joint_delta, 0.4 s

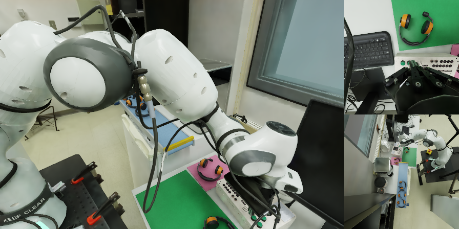R joints -40 48 1 -91 -4 140 -16, 534 -440 118, 0 -3 -100, 33 94 -3, 0. Camera 106 -503 697, 59 64 -50, 73 -68 -1

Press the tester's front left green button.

R486551511569512469483501
